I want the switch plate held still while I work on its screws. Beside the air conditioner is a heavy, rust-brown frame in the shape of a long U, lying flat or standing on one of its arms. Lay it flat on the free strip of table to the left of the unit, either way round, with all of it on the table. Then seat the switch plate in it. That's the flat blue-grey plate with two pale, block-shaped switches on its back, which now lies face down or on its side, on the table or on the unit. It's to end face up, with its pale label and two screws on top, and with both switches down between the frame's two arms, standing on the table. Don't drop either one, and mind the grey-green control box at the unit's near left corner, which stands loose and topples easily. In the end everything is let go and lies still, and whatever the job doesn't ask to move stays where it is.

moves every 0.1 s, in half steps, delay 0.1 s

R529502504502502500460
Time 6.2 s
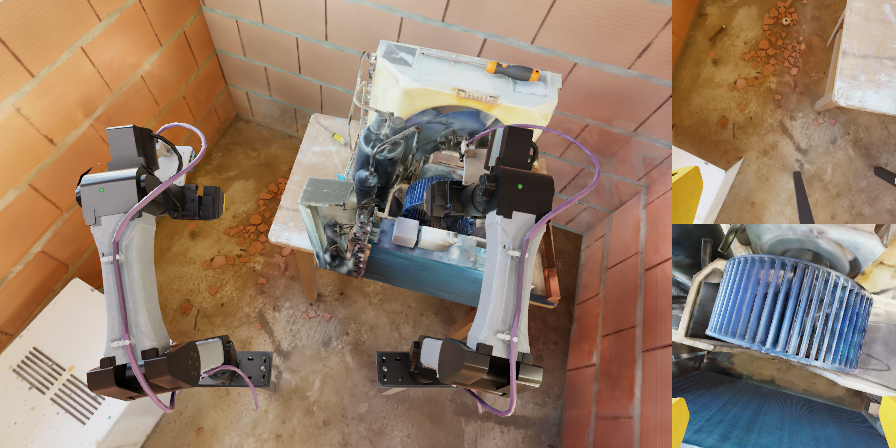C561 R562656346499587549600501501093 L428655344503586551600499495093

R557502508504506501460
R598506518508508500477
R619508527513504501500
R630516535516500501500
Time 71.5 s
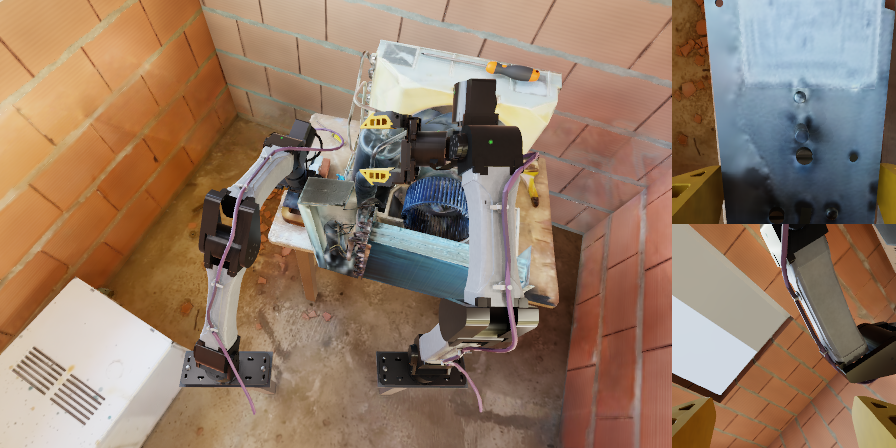C561 R510623352407529523502566425065 L476716392506597525598500479070

L506518511
L504520509
L504520509
L504522509
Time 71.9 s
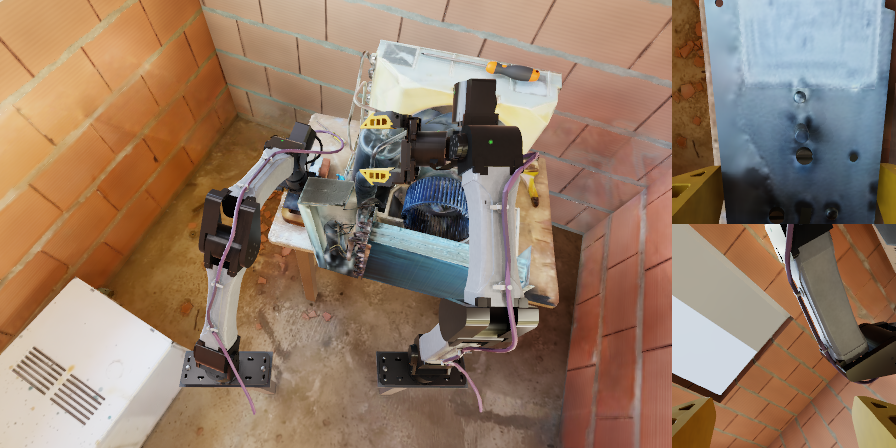C561 R510623352407529523502566425065 L476718392506596526598500479070

L505520511
L504522509
L504526507
L504528507
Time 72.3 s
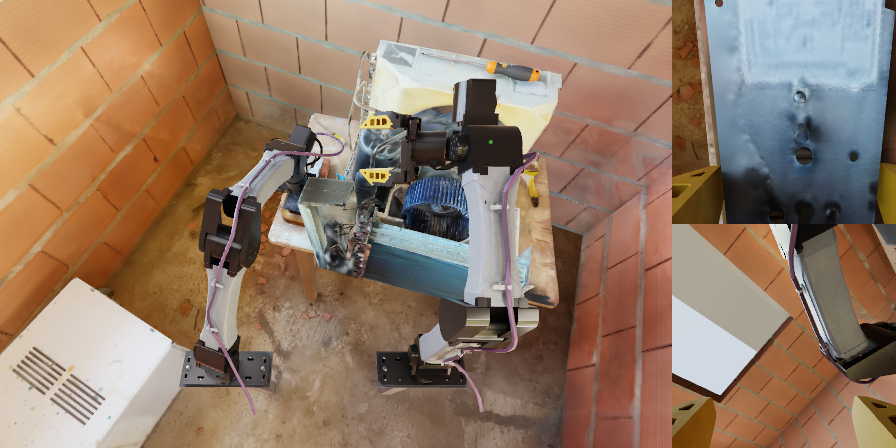C561 R510623352407529523502566425065 L476720392506596526598500479070

L504526509
L504528509
L504532507
L504532507
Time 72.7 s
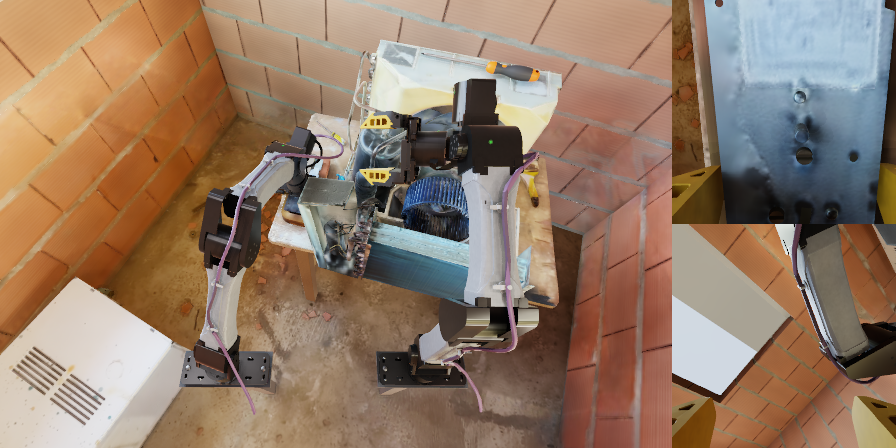C561 R510623352407529523502566425065 L476721392506596527598500479070

L500500500
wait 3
L500502500500500500517
L500502500500500500517
L500502500500500500516
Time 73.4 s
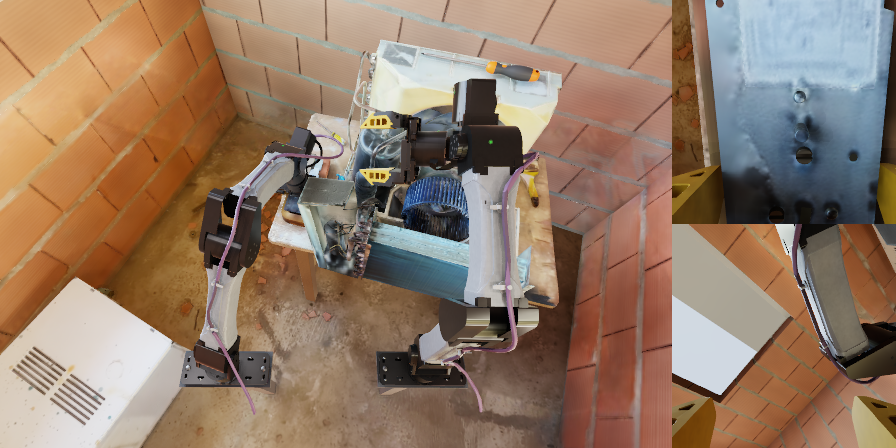C561 R510623352407529523502566425065 L476721392506596527598500479085

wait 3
L499484496
L499468494
L498440492
L498412490
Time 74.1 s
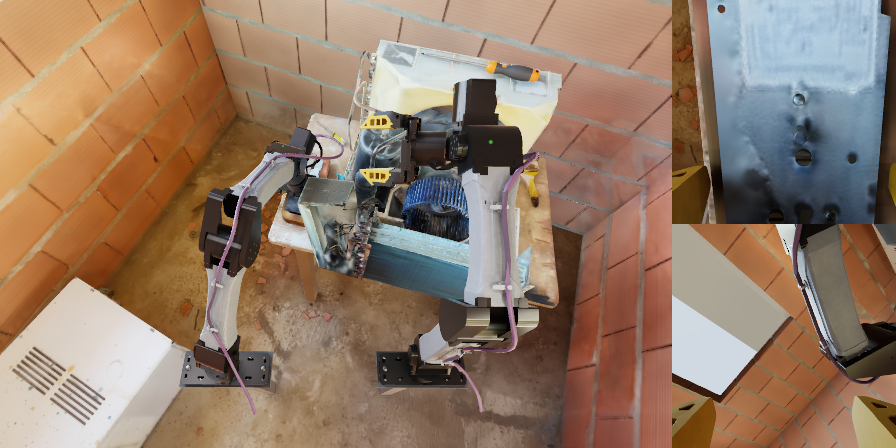C561 R510623352407529523502566425065 L476721392506596527598500479086

L497382488
L496362482
L495368477
L494386471
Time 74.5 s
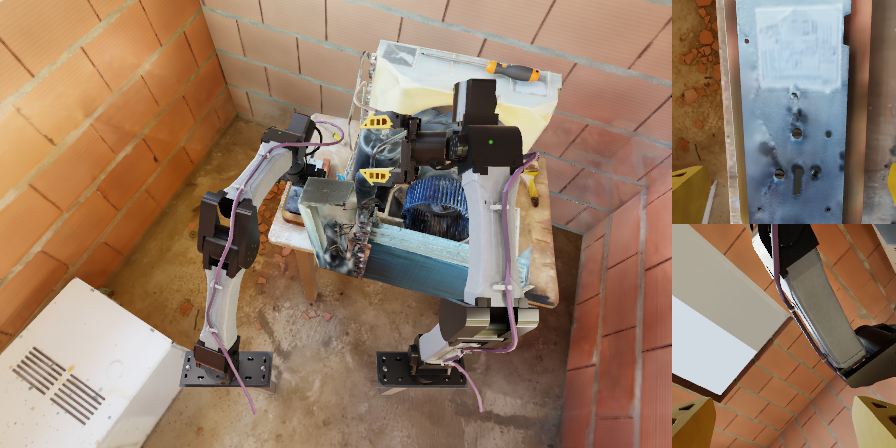C561 R510623352407529523502566425065 L477707394507595529598499479086

L493430467492500502500
L493462469491500504500
L494480473492500502500
L496482480
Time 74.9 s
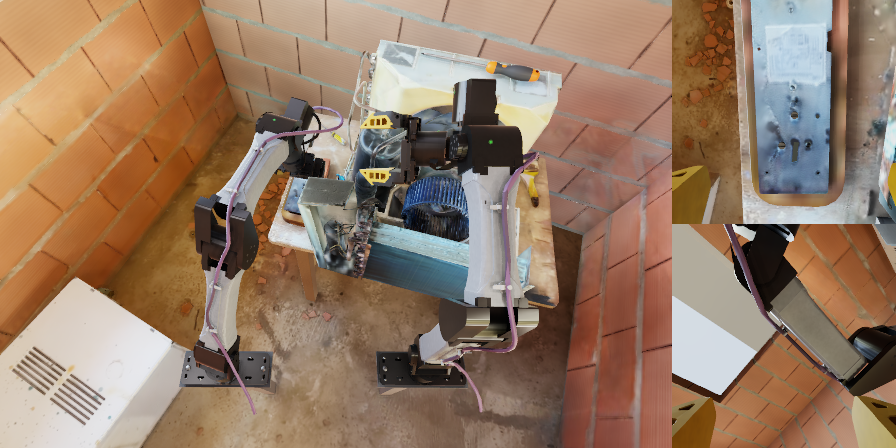C561 R510623352407529523502566425065 L476698391507596528598499479086

L499480488
L499480488
L500478490
L501478494
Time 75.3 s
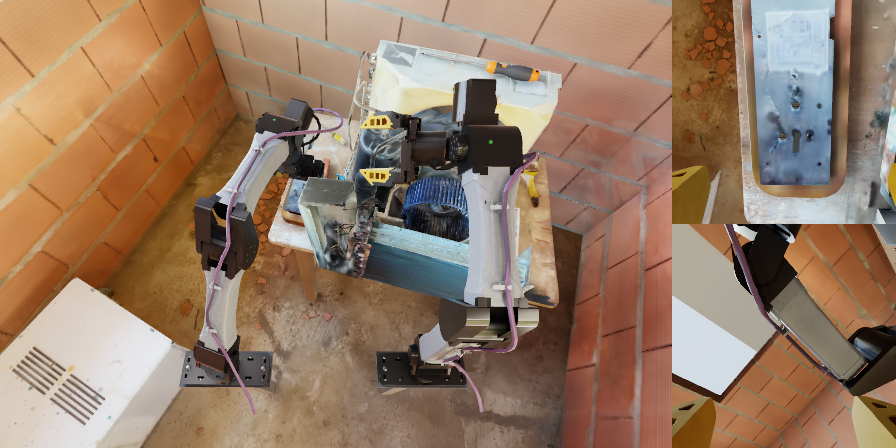C561 R510623352407529523502566425065 L475698390506596526598500479086

L502482500
L502490502
hold
L500504502
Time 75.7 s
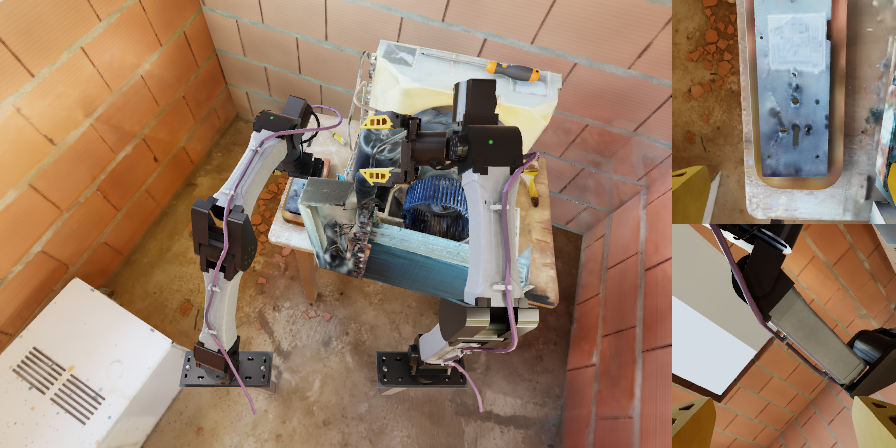C561 R510623352407529523502566425065 L475695390507596528598499479086

L500504500
L500504500
L500504500
L500504500
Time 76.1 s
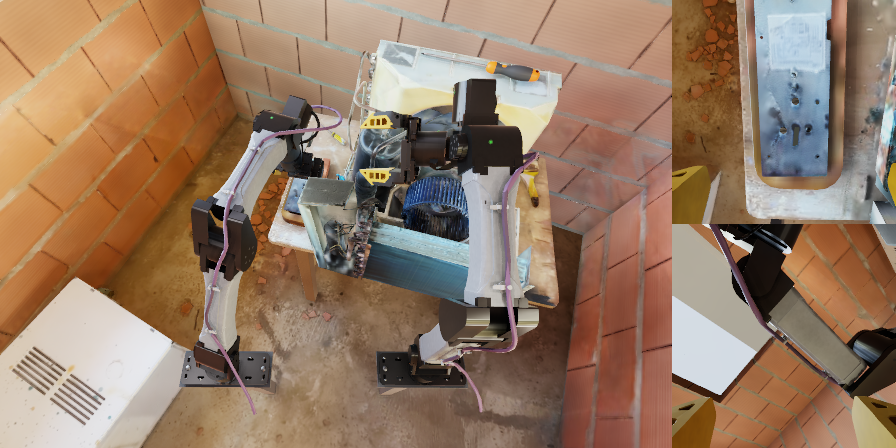C561 R510623352407529523502566425065 L475695390507596528598499479086

L500504500
L500504500
L500504500
L500504500
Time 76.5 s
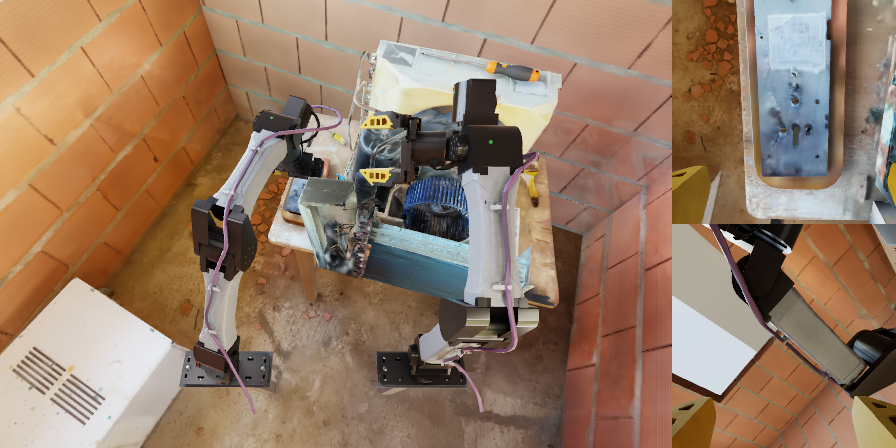C561 R510623352407529523502566425065 L475695390507596528598499479086

L500504500
L500504500
L500504500
L500504500
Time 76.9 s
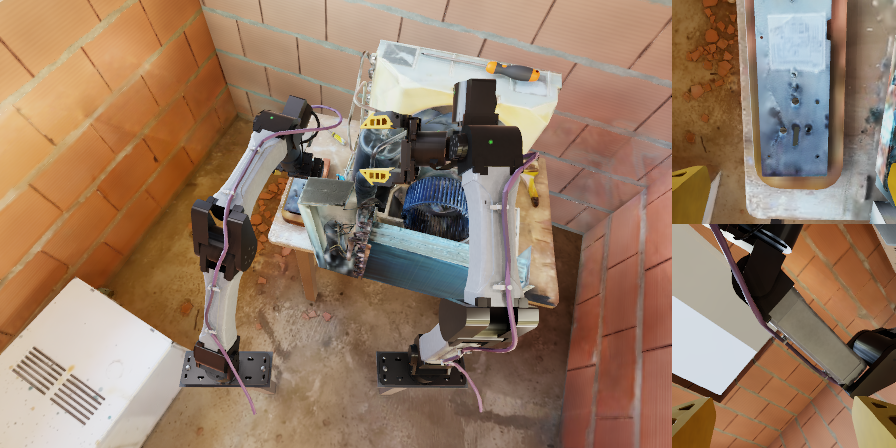C561 R510623352407529523502566425065 L475695390507596528598499479086

L500504500
hold
L500504500
done
